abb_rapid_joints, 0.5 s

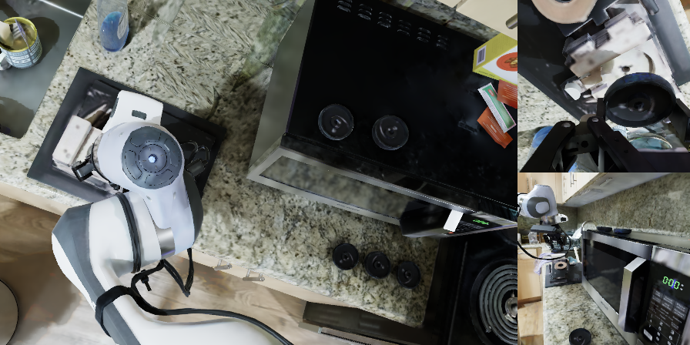R joints 7 21 14 -103 1 143 -12, 678 262 156, 28 20 -94, -54 84 2, 62. Camera 452 208 1006, 21 -25 -95, -5 -97 24
MoveAbsJ [6.8,21.0,14.4,-102.7,0.6,142.8,-12.2], vmax, fine, tool0;
g_MoveTo 61.9;

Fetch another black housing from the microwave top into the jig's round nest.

MoveAbsJ [8.7,27.0,13.3,-100.2,-1.9,146.0,-11.6], vmax, fine, tool0;
g_MoveTo 21.8;
